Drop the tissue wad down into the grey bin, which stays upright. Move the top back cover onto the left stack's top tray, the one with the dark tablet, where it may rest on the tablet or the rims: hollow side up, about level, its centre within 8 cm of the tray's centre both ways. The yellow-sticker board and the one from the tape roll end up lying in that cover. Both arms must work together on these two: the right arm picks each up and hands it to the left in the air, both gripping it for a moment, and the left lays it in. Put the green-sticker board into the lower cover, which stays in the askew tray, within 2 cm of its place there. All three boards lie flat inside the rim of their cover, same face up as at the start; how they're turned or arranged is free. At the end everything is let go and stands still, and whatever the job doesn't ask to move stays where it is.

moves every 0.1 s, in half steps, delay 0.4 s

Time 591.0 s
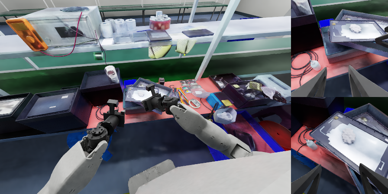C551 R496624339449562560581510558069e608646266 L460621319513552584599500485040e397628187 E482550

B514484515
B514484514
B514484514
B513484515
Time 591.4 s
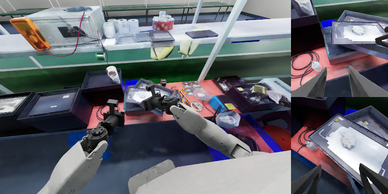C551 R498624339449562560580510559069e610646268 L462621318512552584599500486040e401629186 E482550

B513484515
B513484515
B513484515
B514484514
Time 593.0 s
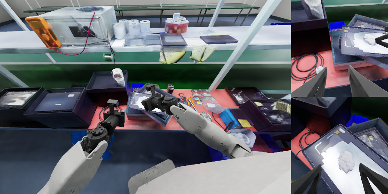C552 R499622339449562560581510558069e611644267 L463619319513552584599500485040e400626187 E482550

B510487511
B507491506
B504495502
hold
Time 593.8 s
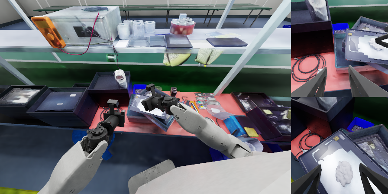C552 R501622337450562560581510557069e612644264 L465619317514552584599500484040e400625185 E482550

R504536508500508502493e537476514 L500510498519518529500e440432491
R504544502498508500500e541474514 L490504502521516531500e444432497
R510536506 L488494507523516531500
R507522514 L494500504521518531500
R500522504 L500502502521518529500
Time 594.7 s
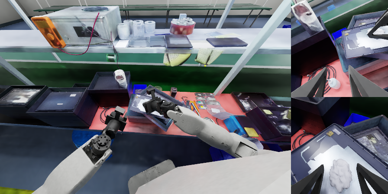C552 R501631339452561563584512553060e619640265 L467623316518537591587536468040e388611183 E482550

R504500504500500498474 L500504502519518529500
R504500502500500498474 L500506502519518529500
R502500502500500498474 L500504502521518527500
L500504502521518527500
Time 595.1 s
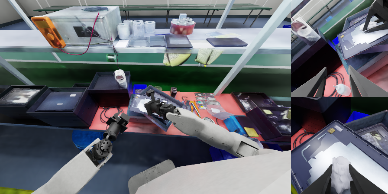C552 R501633338452560563584513552027e621639265 L468624316524528593573558464040e385606183 E482550

Re507488512 L500506500519518529500
R502480502e503488518 L502504502519518529500
R504458502 L502502502521520529500
R498448500 L500502502517516525500
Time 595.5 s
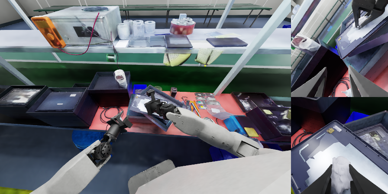C552 R501633339452560563584512552027e621639266 L469626316531520593555576465040e383603183 E482550

R492448496 L498504500513512519500
R486460489 L500500500509508512500
R483480477494496506490 L502500500508508510500
R487480485496498506490 L502498500506506508500
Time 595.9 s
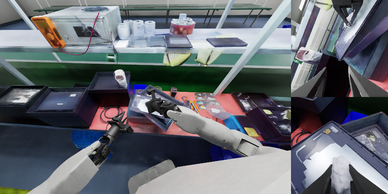C552 R503629341454562564585509552027e618640266 L470628316539515591534589471040e382601183 E482550

R494486494e479508485 L502500500511510517500
R496490496 L504506498517516525500
R494492494 L504508500519520529500
R494492494 L500508502519520529500
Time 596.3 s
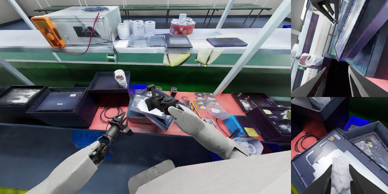C552 R502624339453562563584512552027e608646260 L470628316543513589526593474040e381600183 E482550

R494494496 L500504502521518529500e500498502
R494494496 L502506502521518529500e502500502
R496494496 L504506498509512516500
R498494498
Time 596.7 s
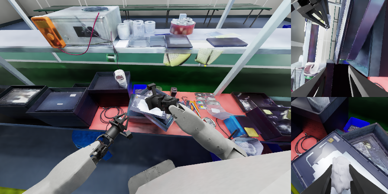C552 R502623340453561563585512552027e607647259 L472630316552511585505599485040e381599184 E482550

R498496500
L502496498
L504496498
L502496498
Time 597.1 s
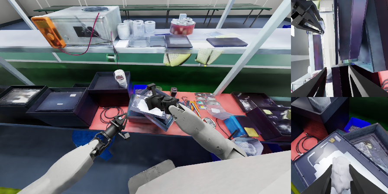C552 R502623340452561563584512552027e607647259 L470632316557511582490599494040e381599185 E482550

hold
hold
hold
hold
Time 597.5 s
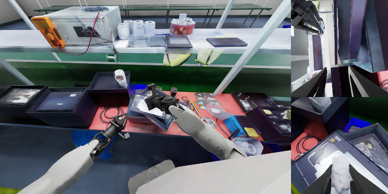C552 R502623340452561563584512552027e607647257 L471632316557511581491599493040e381600185 E482550

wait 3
R524498491500504500490 L509496514502500500495
R547498482498506498490 L519494527502500500495
R565502471496508498490 L526492535504500498495
R572504469496510496490 L524492535
R566502471496510496490 L518494531
R564500471496508498490 L515490529
R567502471496508498490 L515494529
R569502471496510496490 L509500526
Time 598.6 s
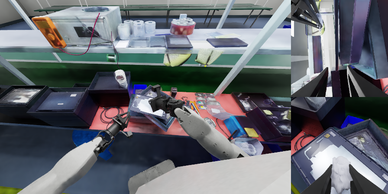C552 R512623336456562565587512547027e612647250 L475633321558510581492599494034e383603189 E482550

R566506467496508496490 L511498525
R568504467496508496490 L511496521
R568502469496508498490 L507496518
R566502467496508498490 L503496512502498502482
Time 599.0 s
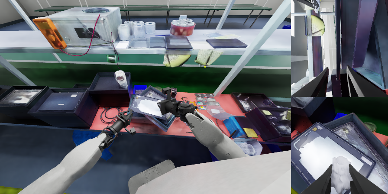C551 R520622334461563568591512541027e615644240 L472632328557509581492600494034e380606196 E482550

R566504465494508498490 L500498506500498502482
R564504467496508498490e586440464 L498498504500500500491
R564504469496508498490e602424471 L496496504502500500486
R572502470496508496490e606412467 L496496504502498500485
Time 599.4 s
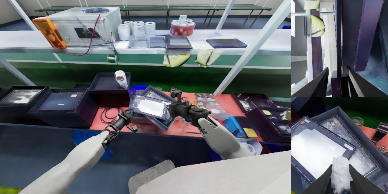C551 R532622330466564569593511535027e623640231 L474632331557509581492600495025e381607199 E482550

R574500468496508496490 L498496502500498500494
R568506464496506498490e573418438 L498496502500500500494
R570508462494508498490e564416425 L498496502500500500494
R574510462494510496490e552418421
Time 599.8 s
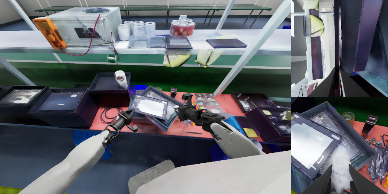C551 R546622325472565570595510528027e635631222 L474632331557510581491599494007e381608199 E482550

R580508462496510496490e537422404
R582514458494510498490e518426383
R584514458496512498490e500436376
R588518457494514498490e483440365
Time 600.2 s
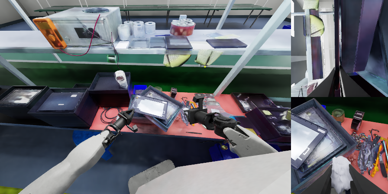C551 R557623321477567571597509523027e645619211 L474632331557510581491599494007e381608199 E482550

R590520455494514498490e454456355
R586520456494514498490e417484355
R584522458494514498490e379510357 L500490500
R586522458496514500490e353522362 L500484500
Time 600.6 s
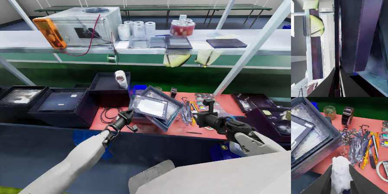C551 R569624316480568571598509518027e646610196 L474632331557510581491599494007e381608199 E482550

R594524459496516498490e344522372 L500480500
R601532453494518498490e334520379 L500474496
R611540448492520498490e330516385 L500466494
R613544444492520498490e335510399 L498462496
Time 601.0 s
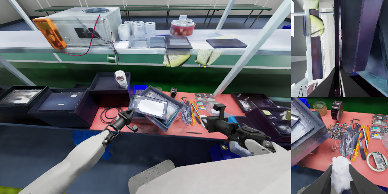C551 R580626311485568571599508513027e636608177 L474632331557510581491599494007e381607199 E482550

R615548440492520498490e343506410 L496460496506500496494
R617552438490522497490e352502422 L496460494508500492494
R613552438490522499490e371498437 L497464490507500488494e501498482
R609552440492520500490e388494450 L495466490505500488494e501500482
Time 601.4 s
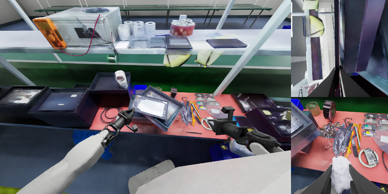C551 R590629308489568572599507508027e619611165 L474629330557512581491599492007e380606199 E482550

R601548445492518500490e410492461 L497470486505500488494
R587540454494516500490e437492475 L499474484505500490494
R570532466496514498490 L503484488502502494494
R560526471498510498490 L502490492
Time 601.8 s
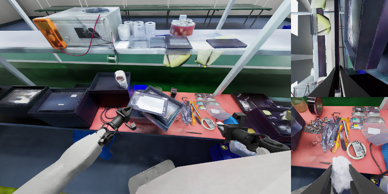C551 R609636299497571570600506498027e601612155 L471620331557503582497600499007e379605197 E482550

R559524473498510500490 L502492496
R564524471498512500490 L502492498
R564528471498510498490 L502490498
R559524473498510498490 L502490498
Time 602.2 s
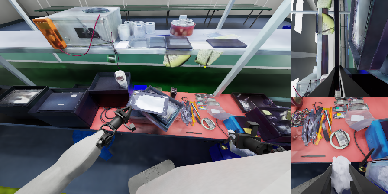C551 R621642293503573568599505490027e592612151 L472620328557502582500600498007e379605195 E482550

R560524471498510500490 L502492498
R555520477500508500490 L502494498
R549520479498508498490
R537516482498506500490 L500496500
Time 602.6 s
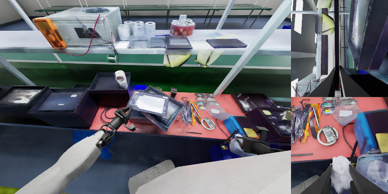C551 R634648288510574567598503483027e590611150 L472620328557501582500600498007e379605195 E482550

R531510488
R527506489500504500490e488510507
R520504491e483512509
R514504495
